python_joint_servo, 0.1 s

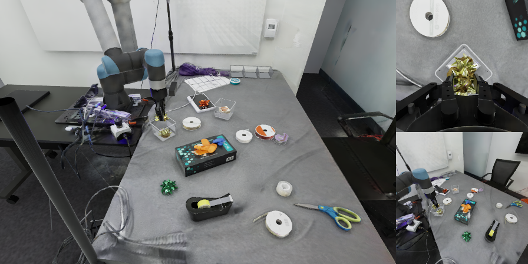R joints -233 -93 138 -135 -90 -55, 319 -200 122, 0 0 -100, 4 -100 0, 34. Camera 566 -1029 683, -7 78 -62, 100 8 0
arm.servo_j([-4.065, -1.626, 2.415, -2.355, -1.572, -0.962])
arm.gripper.move(0.034)

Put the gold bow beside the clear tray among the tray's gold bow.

arm.servo_j([-4.065, -1.533, 2.456, -2.490, -1.571, -0.960])
arm.gripper.move(0.024)
